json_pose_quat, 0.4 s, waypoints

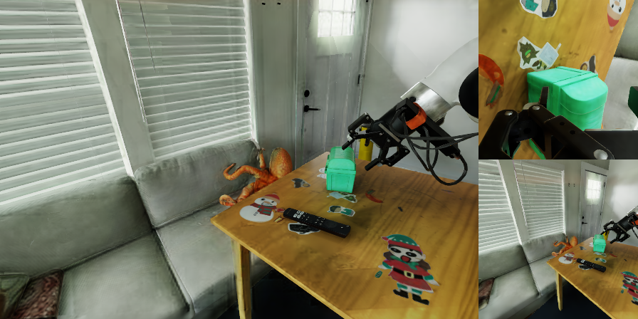R 566 -76 111, 60 28 -75, 68 31 67, 80. Camera 354 536 374, 68 -62 -38, -70 -71 -9
{"arm": {"position": [0.566, -0.076, 0.111], "rotation": [0.192, 0.503, 0.788, 0.300], "gripper": 0.080}}

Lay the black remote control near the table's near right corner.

{"arm": {"position": [0.565, -0.077, 0.129], "rotation": [0.169, 0.511, 0.800, 0.266]}}
